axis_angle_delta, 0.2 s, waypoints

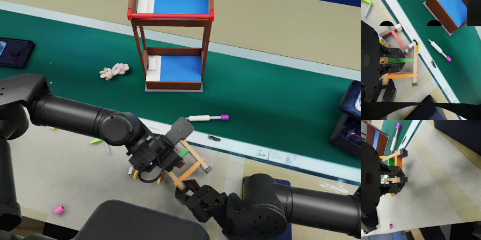R 231 -27 69, 28 45 -85, -83 56 2, 22. L 321 18 72, 22 -14 -97, -56 -83 0, 14. Camera 126 -43 881, 38 10 -92, 25 -97 0

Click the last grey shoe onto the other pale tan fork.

right position: 0.2 0.1 0.1; rotation: 0.50 -0.86 -0.11 0.9; gripper: 0.0
left position: -0.3 -0.3 0.0; rotation: -0.56 0.62 -0.56 1.0; gripper: 0.0
